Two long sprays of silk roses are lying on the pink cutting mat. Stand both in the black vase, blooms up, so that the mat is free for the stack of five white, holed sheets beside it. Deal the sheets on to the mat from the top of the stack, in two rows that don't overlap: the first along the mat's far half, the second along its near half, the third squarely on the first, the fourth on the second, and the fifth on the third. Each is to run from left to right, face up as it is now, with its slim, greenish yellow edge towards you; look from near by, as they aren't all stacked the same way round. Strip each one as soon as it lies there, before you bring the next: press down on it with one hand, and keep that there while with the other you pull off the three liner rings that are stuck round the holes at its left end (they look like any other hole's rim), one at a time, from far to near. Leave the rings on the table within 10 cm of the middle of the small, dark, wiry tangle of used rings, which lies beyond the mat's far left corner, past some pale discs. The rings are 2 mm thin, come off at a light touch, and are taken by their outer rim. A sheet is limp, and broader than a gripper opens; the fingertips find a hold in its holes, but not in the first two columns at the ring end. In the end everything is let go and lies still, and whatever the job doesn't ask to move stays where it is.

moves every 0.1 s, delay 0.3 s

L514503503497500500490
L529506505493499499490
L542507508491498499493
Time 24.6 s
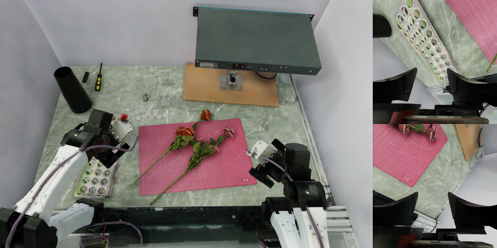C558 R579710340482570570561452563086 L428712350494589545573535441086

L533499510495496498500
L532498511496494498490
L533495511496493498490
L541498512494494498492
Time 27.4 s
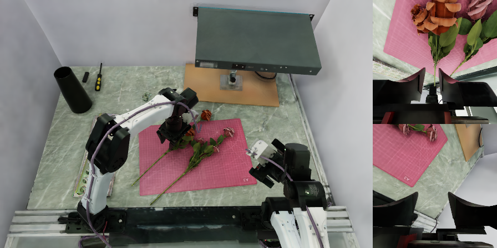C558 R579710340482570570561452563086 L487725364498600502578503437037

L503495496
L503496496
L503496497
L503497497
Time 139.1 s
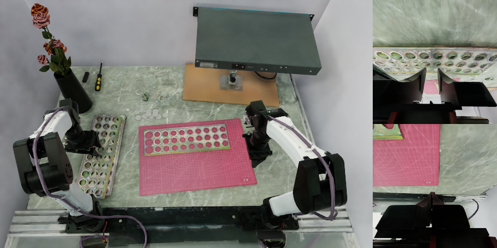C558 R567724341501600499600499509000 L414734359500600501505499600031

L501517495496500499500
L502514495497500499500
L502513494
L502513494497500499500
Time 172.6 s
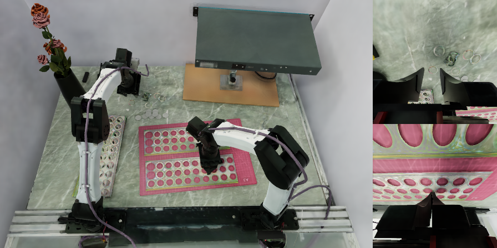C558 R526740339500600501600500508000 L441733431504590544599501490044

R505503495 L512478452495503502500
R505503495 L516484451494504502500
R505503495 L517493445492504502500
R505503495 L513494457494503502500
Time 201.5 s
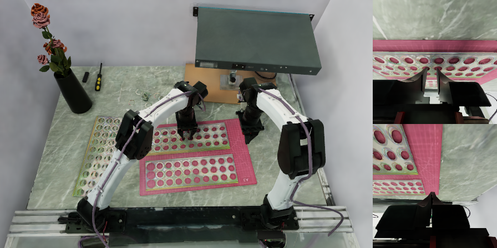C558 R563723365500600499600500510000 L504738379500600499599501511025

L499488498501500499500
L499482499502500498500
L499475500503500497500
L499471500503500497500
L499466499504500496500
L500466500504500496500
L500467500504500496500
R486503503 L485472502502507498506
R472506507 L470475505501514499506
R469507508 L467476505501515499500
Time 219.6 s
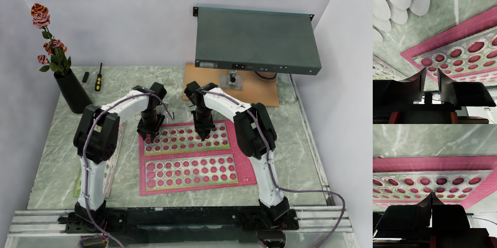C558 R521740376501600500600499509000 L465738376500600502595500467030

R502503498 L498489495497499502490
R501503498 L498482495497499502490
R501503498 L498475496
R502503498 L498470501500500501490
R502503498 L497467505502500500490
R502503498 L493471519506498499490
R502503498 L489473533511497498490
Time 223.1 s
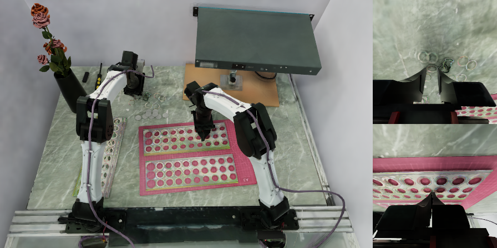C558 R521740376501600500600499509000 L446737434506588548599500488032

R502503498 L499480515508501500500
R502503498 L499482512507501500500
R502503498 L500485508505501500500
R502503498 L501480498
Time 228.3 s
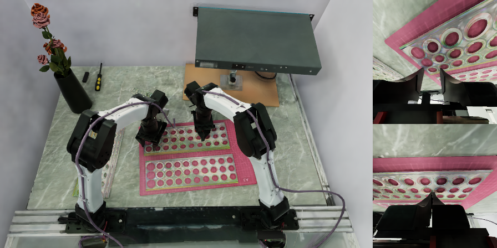C558 R521740376501600500600499509000 L466738368501600503594500467044

R502503498 L497505491496499502500
R502503498 L497505491496500502476
R502503498 L496504492496500502476
R502503498 L496505493497500502482
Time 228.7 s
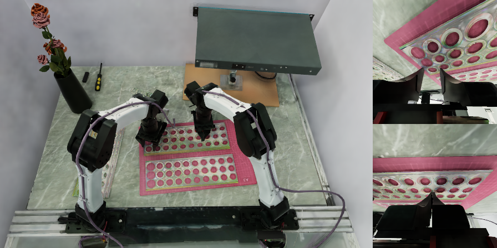C558 R521740376501600500600500509000 L466738368500600503595501468044

R502503499 L496505494497500502490
R502503499 L496505494497500502490
R502503498 L496504494497500502490
R502503499 L497497495497500502490
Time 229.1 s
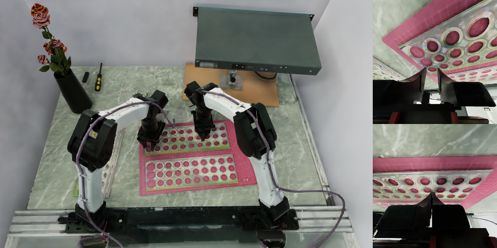C558 R521740376500600499600500509000 L466738368500600501595500468030

R502503499 L497489495497501502490
R502503499 L498482496
R502503499 L498476497
R502503499 L498472503501500501490
R502503499 L498471507
R502503499 L499473522507500499490
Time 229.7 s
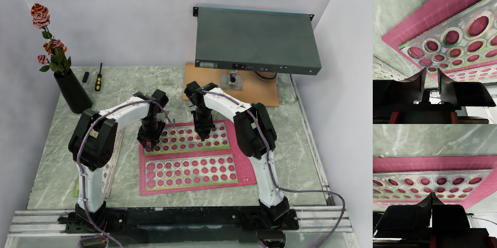C558 R521740376500600499600500509000 L466737367500600499595500468030

R502503499 L499475536511500497490
R502503499 L498483534511500498490
R502503499 L497488540511500498490
R502503499 L499492544513501498490
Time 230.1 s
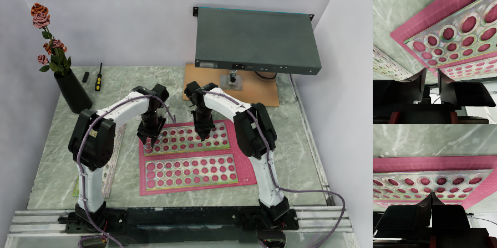C558 R521740376500600499600500509000 L467730371501600501595499469030

R502503499 L500491551515502497490
R502503499 L500489557518502496490
R502503499 L500487561520501496490
R502503499 L501486562520501496490
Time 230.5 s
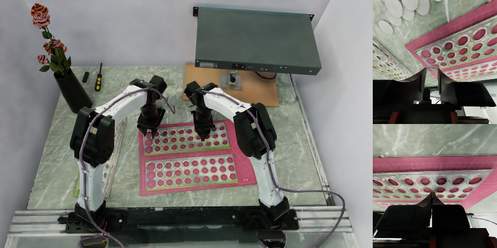C558 R521740376500600499600500509000 L467729378503600505596499471030

R502503499 L501486563521501496490
R502503499 L501486564521501496490
R502503499 L500485563521501497490
R502503499 L501484565521501497490
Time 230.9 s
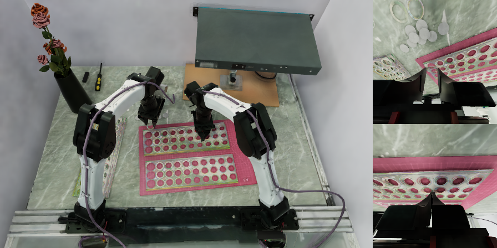C558 R521740376500600499600500509000 L467728392507598516596498471030

R502503499 L501483566522501496490
R502503499 L501482565522501496490
R502503499 L500483564522501496490
R502503499 L501483566522501496490
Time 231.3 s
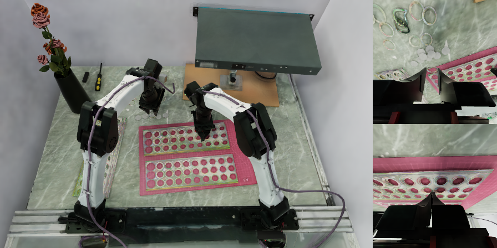C558 R521740376500600499600500509000 L468728408511595530596498472030

R502503499 L501483554519501497490
R502503499 L501489546516501498490
R502503499 L501493538514501499490
R502503499 L501497535513501499490
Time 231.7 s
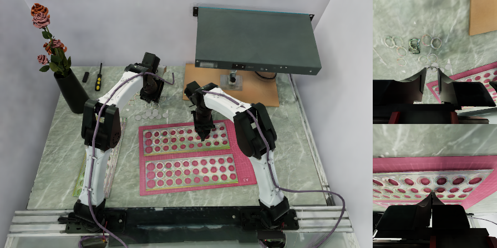C558 R521740376500600499600500509000 L468729422513590541596498472030

R502503499 L500500532512501499490
R502503499 L499497529511501499490
R502503499 L499492527511501499490
R502503499 L500486524511501499490
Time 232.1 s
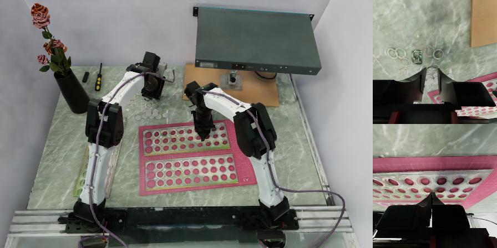C558 R521740376500600499600500509000 L468732426514589543596499472030

R502503499 L501481523511501499490
R502503499 L501480522511501499515
R502503499 L500480522511501499515
R502503499 L500481520510501499513
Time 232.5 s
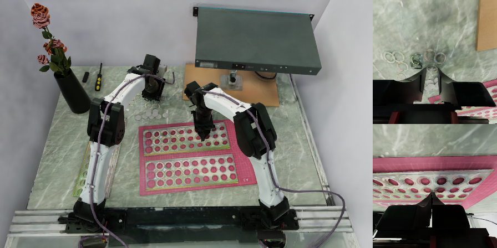C558 R521740376500600499600500509000 L468737428513589543596499472030

R502503499 L500482519510501499500
R502503499 L500482518509500499500
R502503499 L499486514507500499500
R502503499 L499488508505500500500
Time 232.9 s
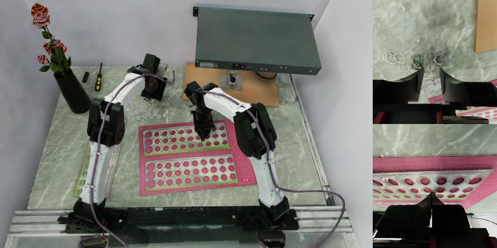C558 R521740376500600499600500509000 L468735429514588545596499472044

R502503499 L498482499502501500500
R502503499 L497474491500502501500
R502496499 L490472479498508503500
R502489499 L483469468497512505500
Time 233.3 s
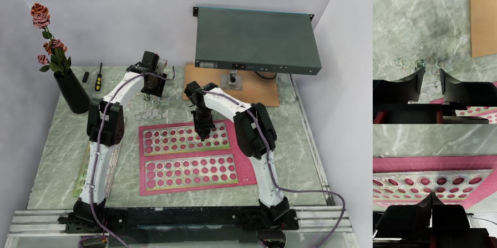C558 R521740376500600499600500509000 L468733433515585551596500471044

R503484499 L476470458496517507500
R503479498 L472478451494520508500
R502477499 L479489457493518506500
R507474498 L479498455491520507500
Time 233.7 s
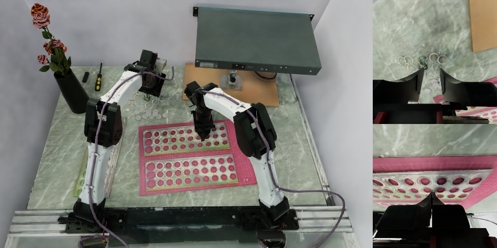C558 R521740376500600499600500509000 L465729430515585550594504465044

R511472496 L480503452490521507500
R512472496503500501500 L482503453490519506500
R522471488503500501500 L480498452491520506500
R530472484503500501500 L479494452492521506500
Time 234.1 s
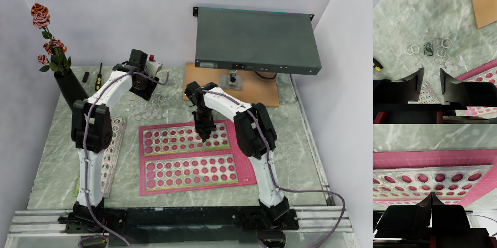C558 R522739374502600497600498509000 L458724421516588545586509450044

R531476485503500501500 L482496455492519505500
R533477488504500502500 L481497452491520506500
R534479489505499502500 L480499450490521507500
R530482489505499502500 L483501452490519506500
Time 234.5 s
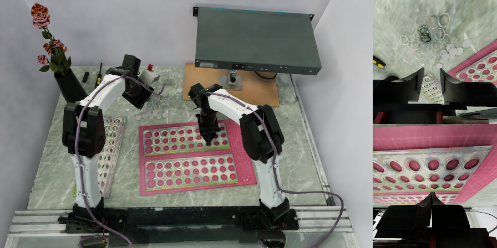C558 R528735368503600495600497509000 L451724411517591537576512436044

R532481488505499502500 L480501449489520506500
R533481488506499502500 L479501448489521506500
R530484489505498502500 L481503450489518505500
R533483487505498501500 L480505447489519506500
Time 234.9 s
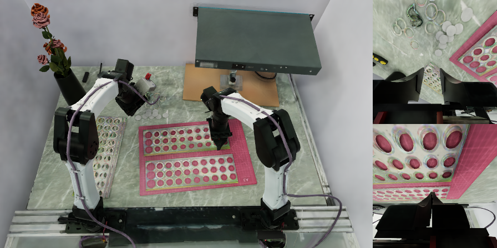C558 R537732361503600494600498508000 L445723402516594531562515423044

R534484487505498501500 L480507446489520506500
R531486487504498501500 L482509449489519506500
R533485486504498501500 L480510448488519506493
R534485485504498501500 L478512448489520507493
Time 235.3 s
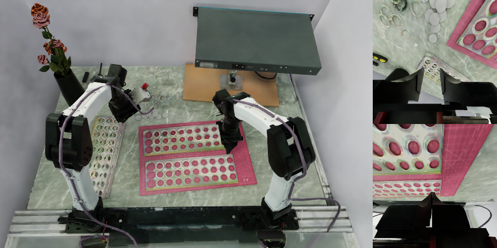C558 R546730356502600496600499507000 L438723393514596524548515413044

R532487484503498500500 L479513449489518507494
R533487484503498500500 L477514447488519508494
R531487484502497500500 L477512449489519508495
R530489483 L478513450489518508500
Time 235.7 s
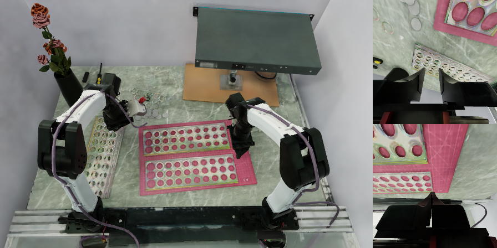C558 R556727350500600497600500506000 L431726381511598516529512405038

R524490486 L480512452489516507495
R518491489 L483510457490515506495
R513493491 L485510460490513505500
R512493492 L487510462490511505500
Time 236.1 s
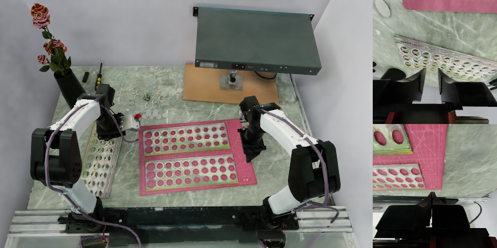C558 R563726346500600499600500506000 L426728373507599511514510402033

R510493493 L490509465490509504500
R509493495 L493508468491507503500
R508493496 L494508470491505503500
R507494496 L494507470491504502500
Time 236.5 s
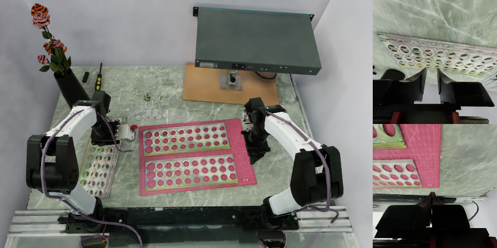C558 R566725344500600498600500508000 L421729366503600508501508400029

R506494496 L494507470491504502500
R506494496 L493508469491504502500
R506493497 L495507470491504502500
R505494497 L497507473492503501500
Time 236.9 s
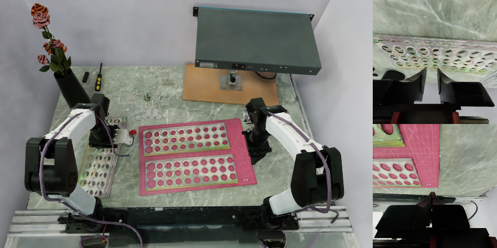C558 R567725344500600498600500508000 L420730364501600507496507400029

R504496498 L498506476492502501500
R502498499 L499506476492501501500
L499506477492500501500
L500506477492500500500
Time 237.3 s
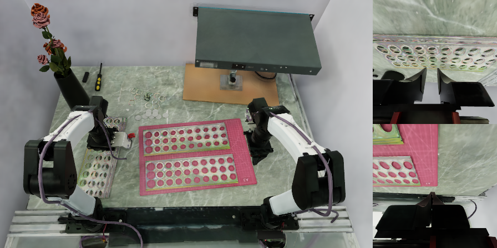C558 R568724343500600499600501509000 L419730363500600506493506400029

R500500502 L500505480493500500500
R500500502 L500502484494500500500
R500500502 L500501490496500500500
R500500502 L501500495
